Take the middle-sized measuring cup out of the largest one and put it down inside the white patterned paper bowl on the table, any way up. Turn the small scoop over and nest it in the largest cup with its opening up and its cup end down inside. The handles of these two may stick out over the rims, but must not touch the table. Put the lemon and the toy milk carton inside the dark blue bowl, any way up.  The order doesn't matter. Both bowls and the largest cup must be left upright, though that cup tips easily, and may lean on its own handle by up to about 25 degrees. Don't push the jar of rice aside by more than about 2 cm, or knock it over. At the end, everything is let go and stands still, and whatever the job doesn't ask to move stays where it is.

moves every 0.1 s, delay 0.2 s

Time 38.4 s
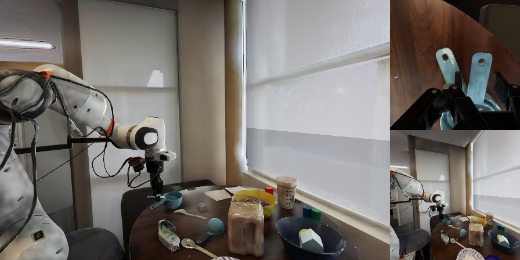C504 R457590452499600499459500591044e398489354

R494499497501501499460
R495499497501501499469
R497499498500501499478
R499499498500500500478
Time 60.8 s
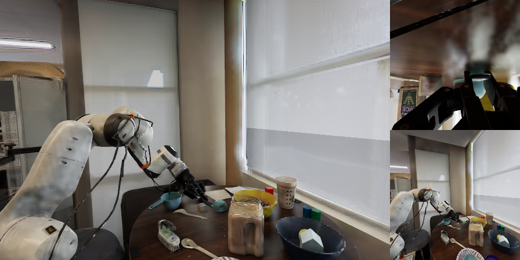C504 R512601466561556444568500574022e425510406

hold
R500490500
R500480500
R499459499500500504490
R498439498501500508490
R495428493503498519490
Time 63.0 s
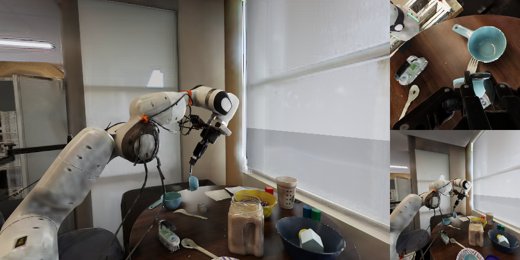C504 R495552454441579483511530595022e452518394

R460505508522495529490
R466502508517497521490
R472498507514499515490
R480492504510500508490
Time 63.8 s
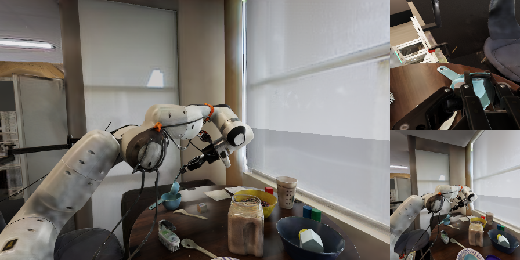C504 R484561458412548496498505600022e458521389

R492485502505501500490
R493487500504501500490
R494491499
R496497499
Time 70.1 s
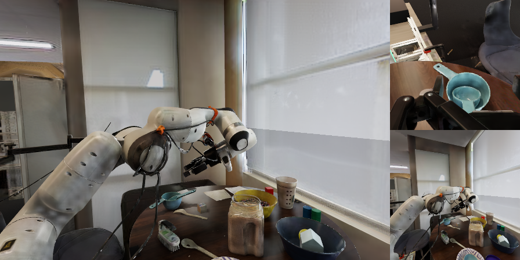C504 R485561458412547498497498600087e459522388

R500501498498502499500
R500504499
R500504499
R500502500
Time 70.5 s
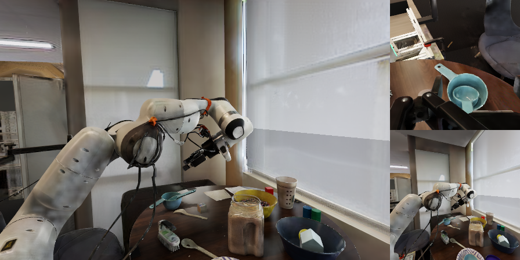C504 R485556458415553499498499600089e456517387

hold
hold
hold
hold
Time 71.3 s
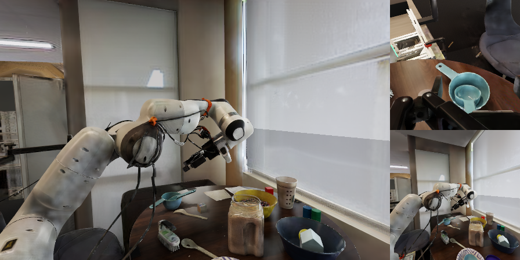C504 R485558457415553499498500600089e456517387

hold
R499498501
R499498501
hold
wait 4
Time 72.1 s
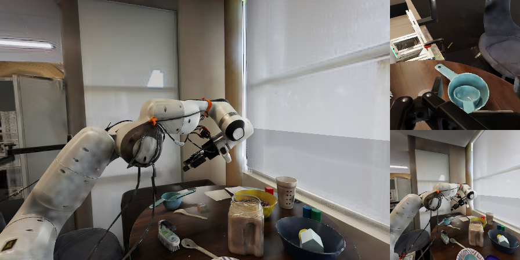C504 R485557457415552499499500600089e456517387

hold
hold
hold
hold
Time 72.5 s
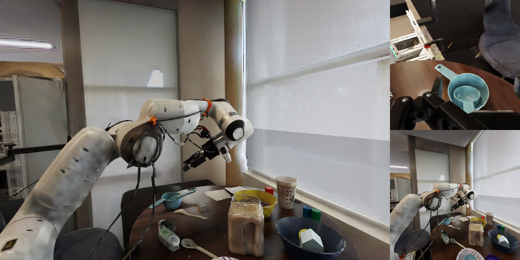C504 R485557458415552499499500600089e456517387

hold
hold
hold
hold
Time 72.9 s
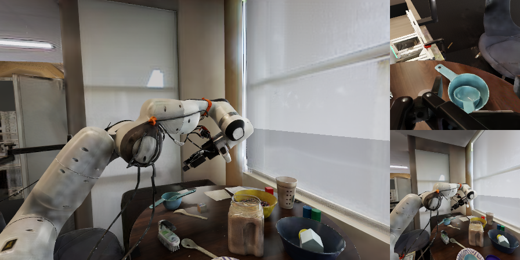C504 R485557457415552499499500600089e456517387

hold
hold
hold
hold
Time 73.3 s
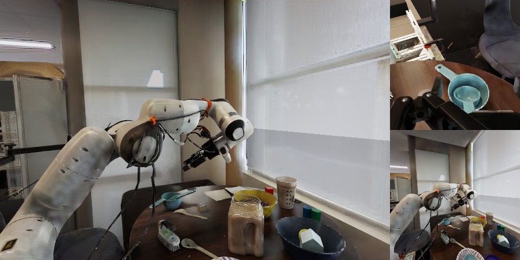C504 R485557457415552499499500600089e456517387

done
